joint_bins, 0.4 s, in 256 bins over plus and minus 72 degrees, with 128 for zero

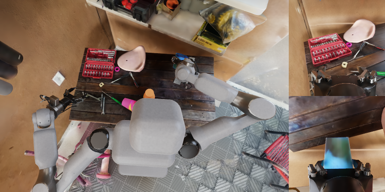R joints -115 -34 96 122 -26 4 -71, 538 -204 250, 70 -9 -71, 24 97 11, 77. L joints 137 -49 -111 -123 -55 32 48, 300 439 172, 74 -31 -60, -40 -92 -2, 88. Camera -26 0 1171, 30 2 -95, 7 -100 0

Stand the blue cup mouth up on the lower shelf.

136 105 124 120 111 112 127 195 128 128 128 128 128 128 128 255
